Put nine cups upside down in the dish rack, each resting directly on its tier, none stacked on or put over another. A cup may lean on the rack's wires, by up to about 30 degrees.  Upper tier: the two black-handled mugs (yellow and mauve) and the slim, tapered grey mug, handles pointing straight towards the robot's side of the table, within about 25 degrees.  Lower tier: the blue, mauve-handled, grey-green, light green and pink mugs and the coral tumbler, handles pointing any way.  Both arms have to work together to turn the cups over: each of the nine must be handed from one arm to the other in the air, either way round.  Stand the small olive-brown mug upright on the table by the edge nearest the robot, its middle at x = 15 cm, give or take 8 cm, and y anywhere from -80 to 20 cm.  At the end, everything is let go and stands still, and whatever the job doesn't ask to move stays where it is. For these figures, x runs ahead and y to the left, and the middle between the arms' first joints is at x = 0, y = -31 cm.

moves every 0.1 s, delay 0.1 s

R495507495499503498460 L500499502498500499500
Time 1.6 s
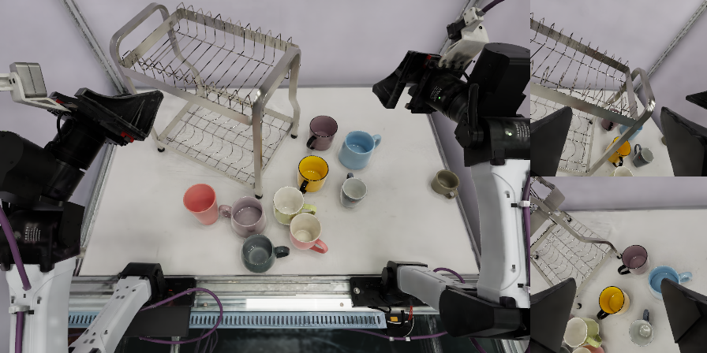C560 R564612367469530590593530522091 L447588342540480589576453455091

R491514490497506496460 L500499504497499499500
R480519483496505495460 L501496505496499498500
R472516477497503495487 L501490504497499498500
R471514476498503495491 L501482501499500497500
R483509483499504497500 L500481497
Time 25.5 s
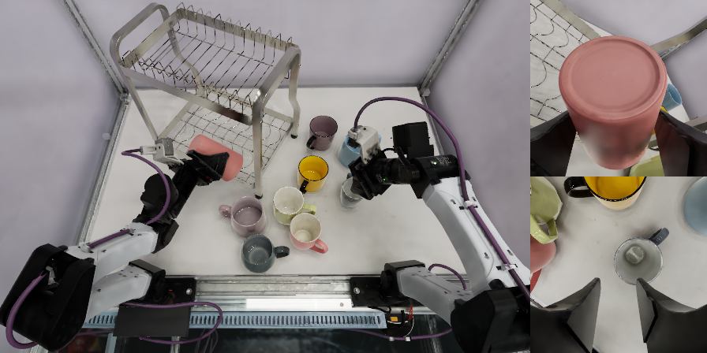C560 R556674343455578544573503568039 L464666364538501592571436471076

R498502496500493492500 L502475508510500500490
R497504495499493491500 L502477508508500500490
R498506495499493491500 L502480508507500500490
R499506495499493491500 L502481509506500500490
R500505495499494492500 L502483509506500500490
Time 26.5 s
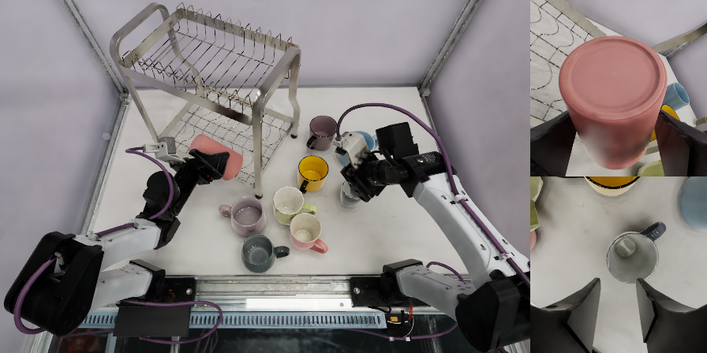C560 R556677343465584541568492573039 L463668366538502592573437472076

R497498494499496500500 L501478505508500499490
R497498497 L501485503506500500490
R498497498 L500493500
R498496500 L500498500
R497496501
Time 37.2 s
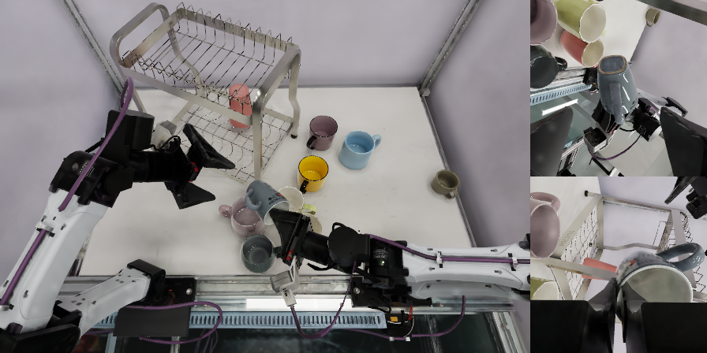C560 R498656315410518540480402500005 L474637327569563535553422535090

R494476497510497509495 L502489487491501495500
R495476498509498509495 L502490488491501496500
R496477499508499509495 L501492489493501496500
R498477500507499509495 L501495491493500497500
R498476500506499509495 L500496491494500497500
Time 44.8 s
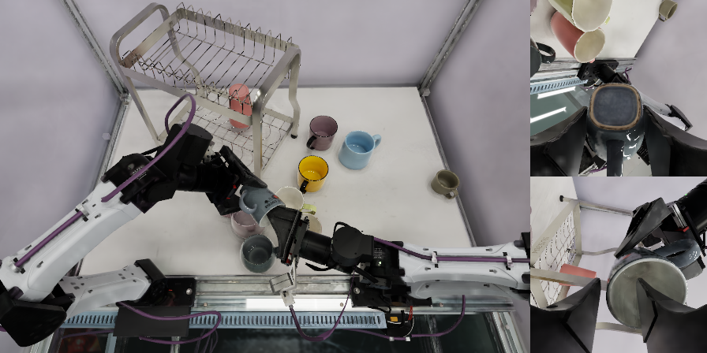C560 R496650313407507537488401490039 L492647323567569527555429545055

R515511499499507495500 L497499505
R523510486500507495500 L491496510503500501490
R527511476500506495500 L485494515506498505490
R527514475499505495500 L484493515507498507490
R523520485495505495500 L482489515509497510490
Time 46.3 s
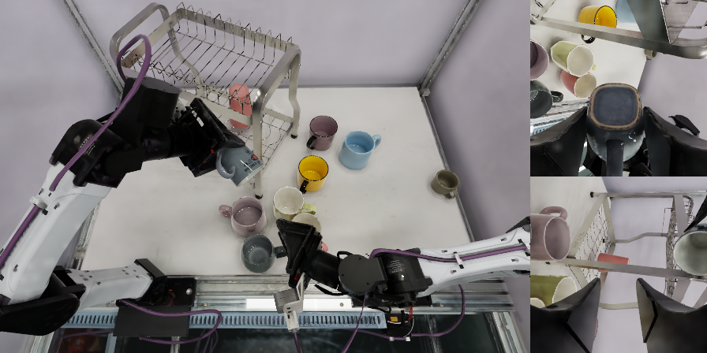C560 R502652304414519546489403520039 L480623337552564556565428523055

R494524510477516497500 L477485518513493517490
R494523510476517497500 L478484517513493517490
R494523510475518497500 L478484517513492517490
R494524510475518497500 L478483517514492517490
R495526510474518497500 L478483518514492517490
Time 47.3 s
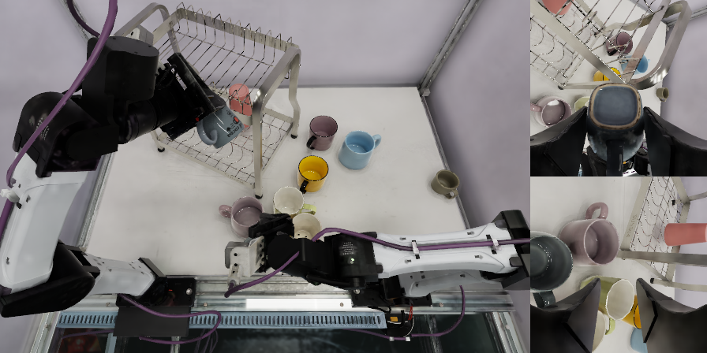C560 R492660311433550554504429571039 L472602347532550581580440506055

R495527504473516496500 L480478520515490516490
R496527504473516496500 L482477520515490516490
R496526503473516495500 L483474522516490515490
R497526503473515495500 L484474523516490515490
R497525503473515495500 L485473523516490515490
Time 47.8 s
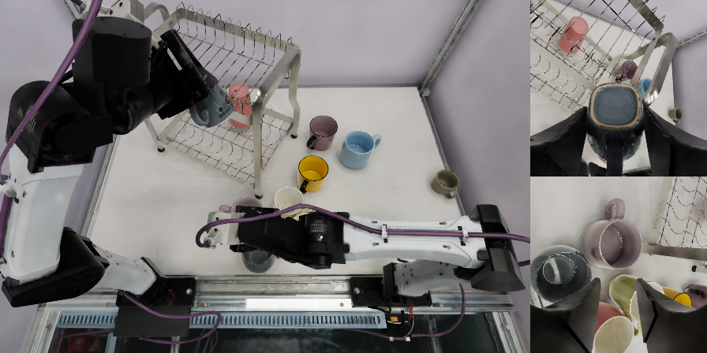C560 R487665314442566548518453586039 L469592352522539589587451500055

R497525502473515495500 L487469524517490514490
R497525501473516495500 L488466524518490513490
R497525500473516495500 L489466524518490512490
R498524500474515495500 L489467523517490512490
R501521498479511495500 L491473519514491509490
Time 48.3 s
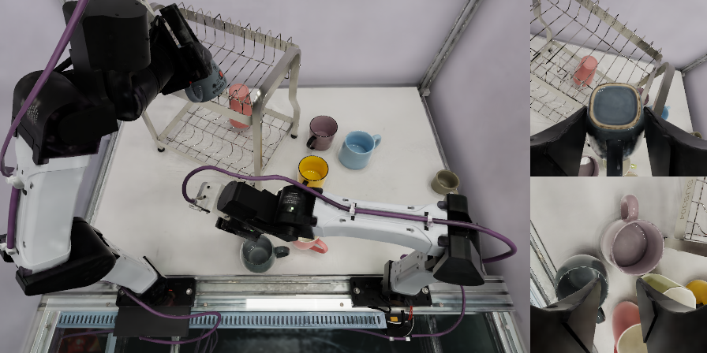C560 R482669318450579536534479592039 L467582358514525596593463496055

R500520499479511495500 L492482514510492506490
R500519499479512495500 L494490510506493504490
R500517500482510495500 L494494508504493503490
R501518501484509495500 L495497507503494502490
R504517499487507494500 L495498506502494501490
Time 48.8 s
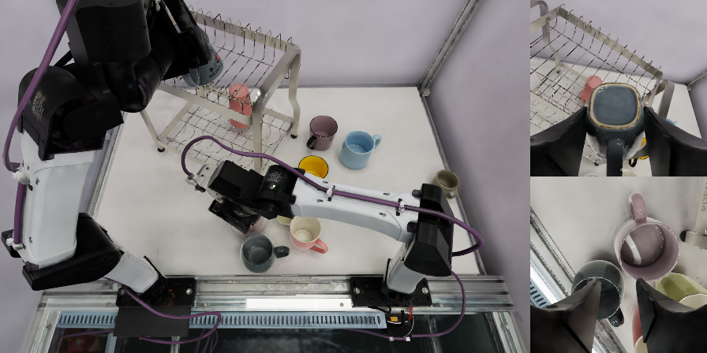C560 R479672320454585526546498589039 L467577361510517598595468495055

R502515500488507495500 L495498506502494501490
R502515502489507495500 L495499505502494501490
R502515503489507495500 L495499505501494501490
R502515503489507495500 L496500505501495501490
R503514502491505495500 L497501504500496501490
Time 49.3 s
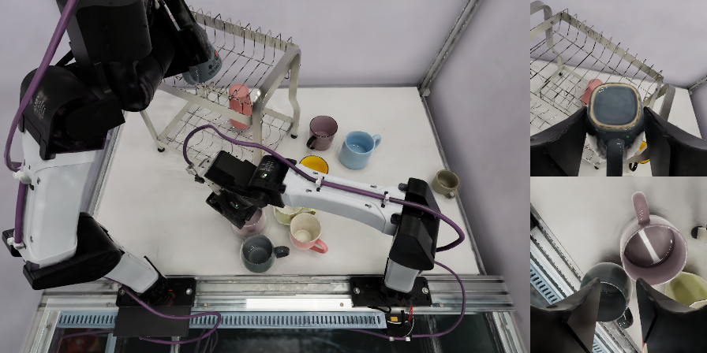C560 R477674322456588519553508585039 L466576361508516598595469498055

R505513499493504495500 L498501502
R507512497495502495500
R507511497496502495500
R507511497496501495500
R507511498497501495500
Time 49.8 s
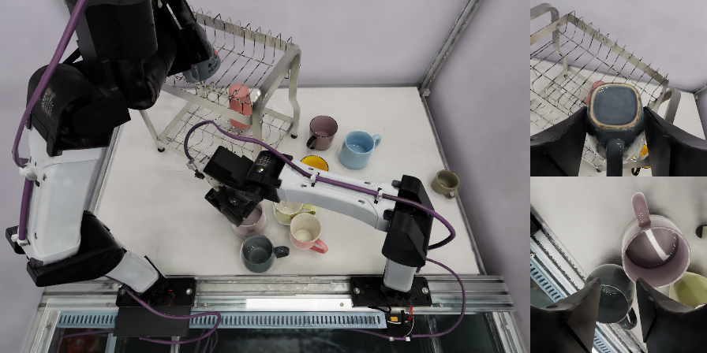C560 R477675323457589517555511583039 L466577363504516599595470501055

R506510498497501496500
R505507499498501497500
R503504500 L501502500
R502502500 L501502500
R501502500 L501503500
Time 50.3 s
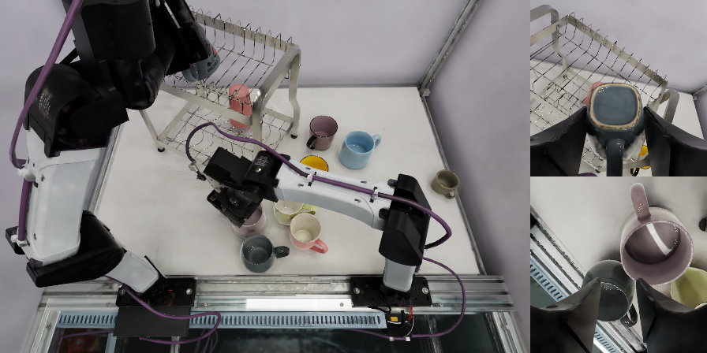C560 R478677322460590515556512582039 L465576362504515599595469500055

L501502500
L501502500
L501502500
R496506501501500501500 L509501513502503503490
R491510502502500503500 L517501525505505505490
R491510502502500503500 L517501525505504504490
R491516501 L520506533504503506490
R491518501 L519508536504502506490
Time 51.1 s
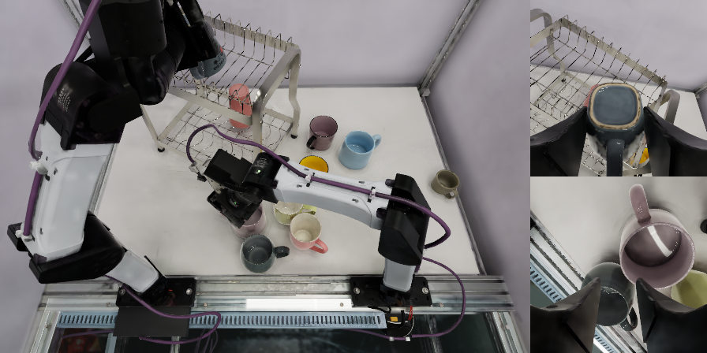C560 R478679323460590515556512582039 L469578367507514599596473497055

R491521501501500501500 L519510541504502507490
R492517501 L514510533503501506490
R493515501 L515510534503502506490
R494513500 L515510534504502506490
R495514499 L515511539504502507490
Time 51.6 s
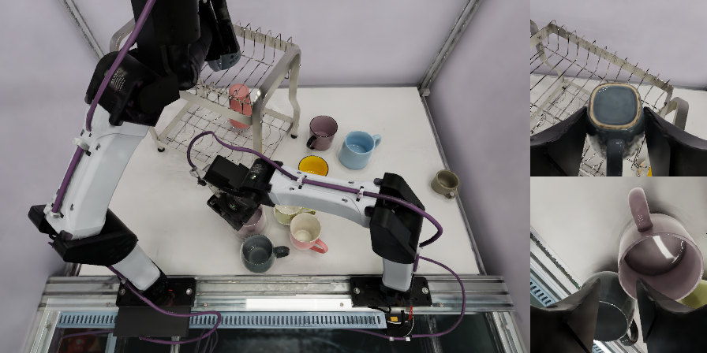C560 R477685323460591515557512581039 L476583378508514599598482495055

R495511499 L513511534503501506490
R494512499 L515514535503501506490
R494513499501499501500 L515514534503501506490
R494515499 L514512537505501506490
R495513499 L509509531504501505490
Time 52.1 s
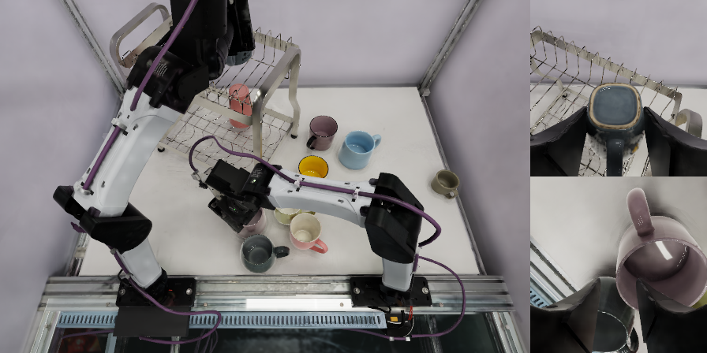C560 R476689323460591515557512581039 L482591391508515599599491494055

R496512499 L510514531504501505490
R495509499 L510515529504501504490
R495509499 L510514528504501503490
R496509498 L509513526504501503490
R496509498 L505514520503500502490
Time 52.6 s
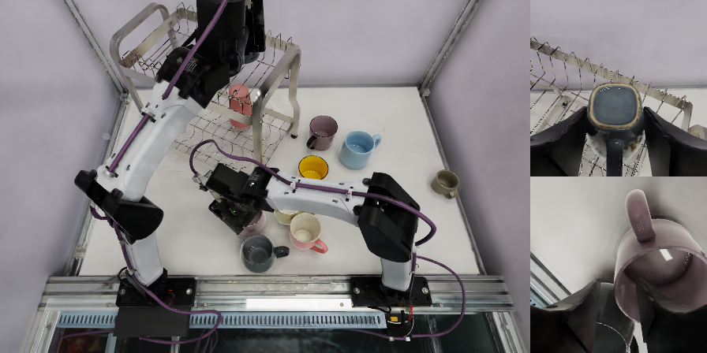C560 R476693323460591515557512581039 L487599401508515599600497492055

R496508498 L501513512
R496507498501499500500 L498510508
R496506498 L496504505503500499490
R497506498 L494495501504500498490
R497504498 L492490499505500498490
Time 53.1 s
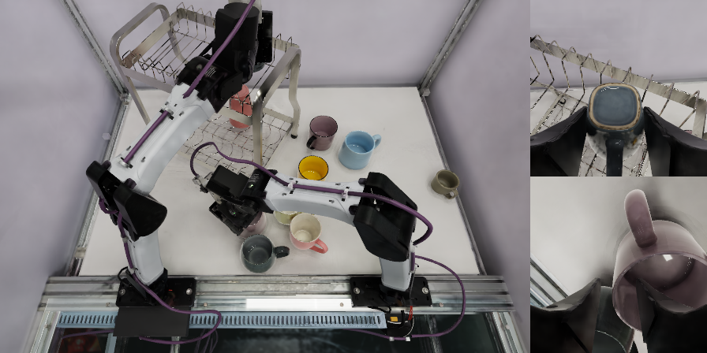C560 R476695324461591514557512581039 L490609405508517598600501492055

R496503498 L491493499504499498490
R496503498 L492496499504499498490
R496503498 L492497500503499499490
R497504498 L492496500
R497503498 L492496500
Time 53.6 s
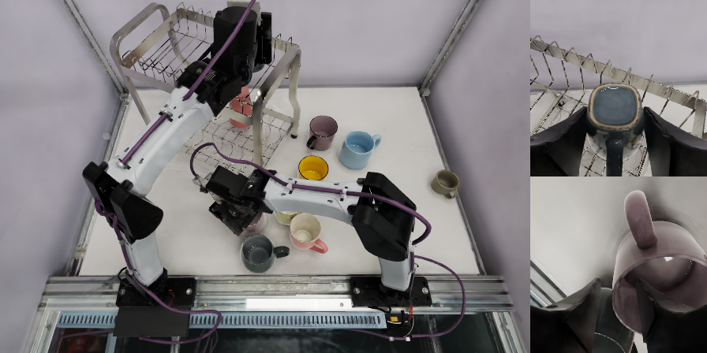C560 R476696324461591514557512581039 L490609405509515598600500491055

R497503497 L493496500
R498503497 L492496500
R498502498 L493496500
L493496500
L493496500
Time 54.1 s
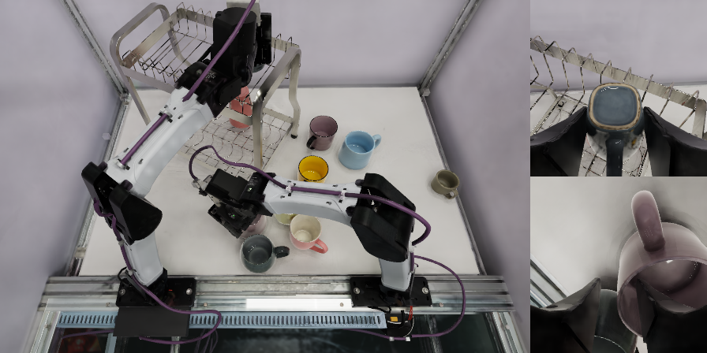C560 R475697322460591514556512582039 L489609405509514599600500491055

L494496500
L495497500
L498497499
L500497498
L501497498
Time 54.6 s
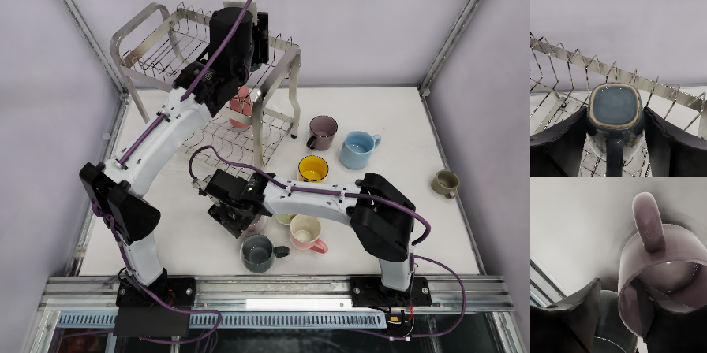C560 R475697323460591514556512582039 L488609405508514599600500492055

L500497498
L500497498
L500497498
L500497498
L500497498
L500497498
L500498498
L500498499
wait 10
R501500500500500500460 L501501500500500500524
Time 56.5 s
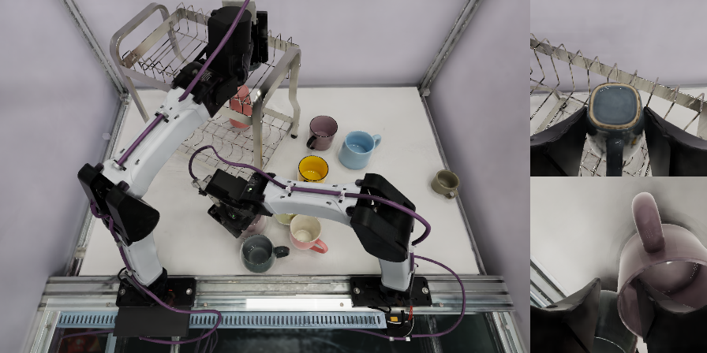C560 R475697323460591514556512582039 L487608405508513599600500492055

R501500500500500500460 L501501500500500500524
R501500500500500500474 L501501500500500500523
hold
L501502500
L500502500
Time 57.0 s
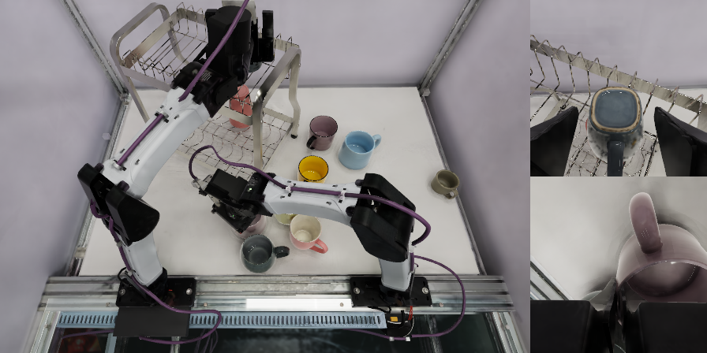C560 R475697323460591515556512582004 L488608405508513599600500492078

L500502500
R503500498499500499496 L498501489498499501500
R506500496498500497496 L497500478496499502500
R508489497498500497496 L493497465493500500500
R509478497498500496496 L491497455490502499500
R509475497498501496496 L491503462489502498500
R502464499502500500496 L490508463486502496500
R490453505506499506496 L493513464483503494500
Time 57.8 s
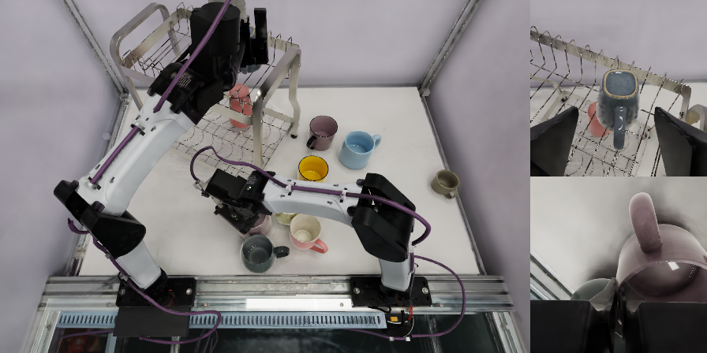C560 R479696321466593512557510581004 L484600393510515598599496490078

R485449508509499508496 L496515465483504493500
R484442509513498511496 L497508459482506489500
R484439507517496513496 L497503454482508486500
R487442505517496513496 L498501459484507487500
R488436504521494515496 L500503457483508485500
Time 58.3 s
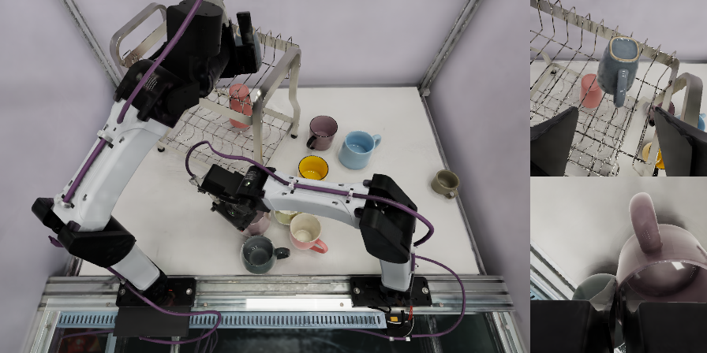C560 R477689321465592516557507582004 L481598380517527595598483487078

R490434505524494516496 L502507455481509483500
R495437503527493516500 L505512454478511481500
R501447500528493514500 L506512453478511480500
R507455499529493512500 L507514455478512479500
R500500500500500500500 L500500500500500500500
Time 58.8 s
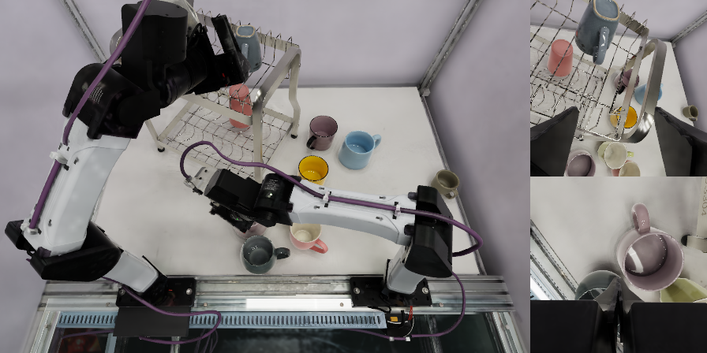C560 R477672319452581534549493587000 L481595363535536587589459481078

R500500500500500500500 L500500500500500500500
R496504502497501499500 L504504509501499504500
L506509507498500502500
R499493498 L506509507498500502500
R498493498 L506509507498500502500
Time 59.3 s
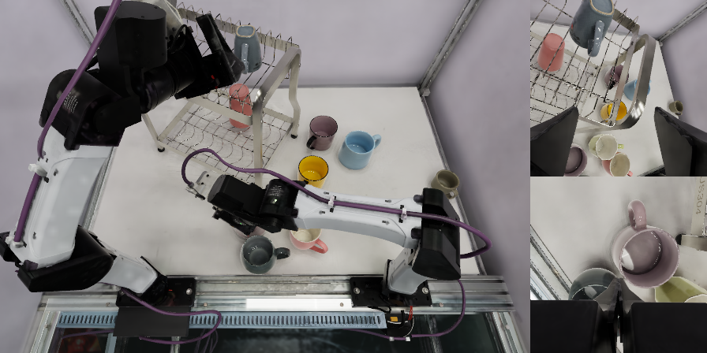C560 R479673319452581535548490587000 L479592360537534586587455480078

R498493498 L506509507498500502500
R501496495495501501540 L503503504499499501500
R503500492489502499540 L500496500501498500500
R503502494484503498533 L496486495504497498500
R501501497482504498500 L493479490505496496500
R498502502485505498500 L492479490505497496500
R498506503487504497500 L490477488505497495500
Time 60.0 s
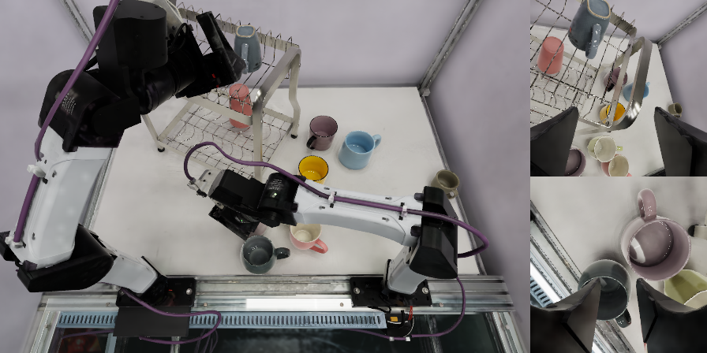C560 R480673318454585527550500587039 L479590359537531588587454480078

R498507502489503497500 L490479488505497495500
R497504503490503498500 L491482489504498496500
R496502505492503499500 L493485490503498496500
R496501504493503500500 L494486493502498496500
R496502504494503500500 L495489493502499497500
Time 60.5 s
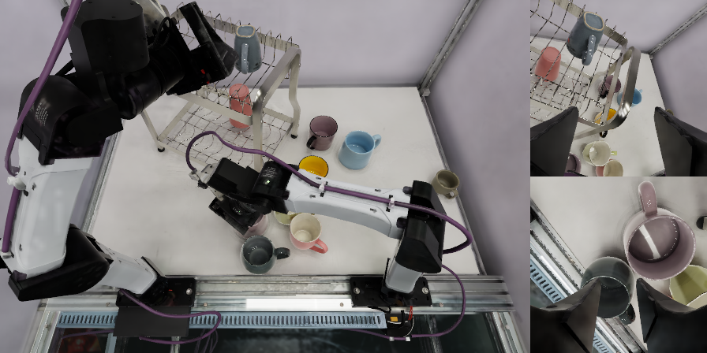C560 R480675319457588520553507584039 L477583356537524590585452478078

R496502504494503500500 L495491493501499497500
R495501505495503499500 L496493493501499498500
R495501505495502500500 L496493494
R496501504496502500500 L497495495
R497501503497501500500 L496498496
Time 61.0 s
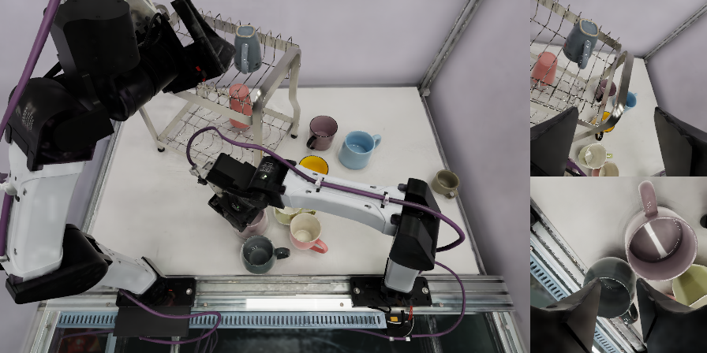C560 R479675320458589517555510583039 L477579354538520591583450476078

R497501503 L497502498
R497501503 L498503498
R497501503 L498504498
R498501502 L498503499
L499503499
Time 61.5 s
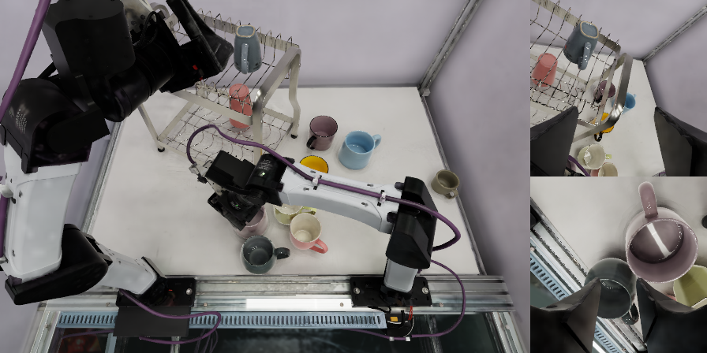C560 R479675320459590515556512582039 L476578353537519591583450477078

hold
hold
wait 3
R496514503500501500500
R491527506500502501500
R489534507
